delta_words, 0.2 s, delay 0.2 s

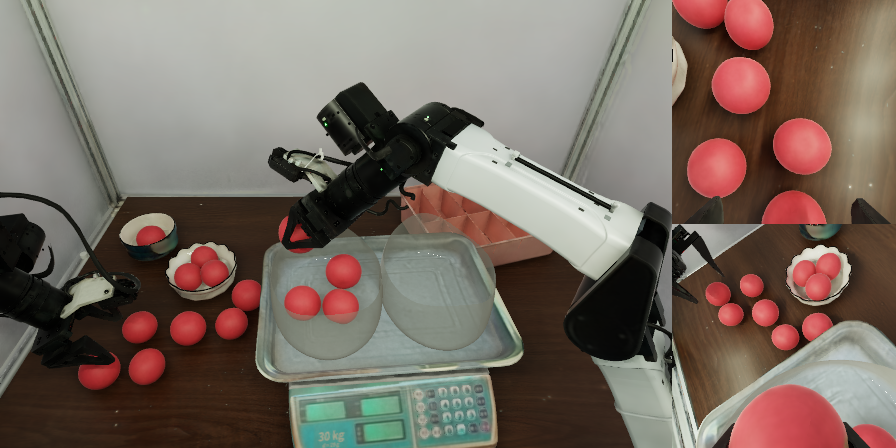R -51 405 470, -65 75 14, 45 23 86, 54. L -348 554 397, 51 85 15, 21 5 -98, 75. Camera 657, 0 64 77, 100 0 0

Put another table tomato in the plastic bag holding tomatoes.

R right 5 down 2 away 2 ccw 1 tipright 1 close 3 L left 2 down 11 near 12 tipnear 4 tipleft 1 open 1
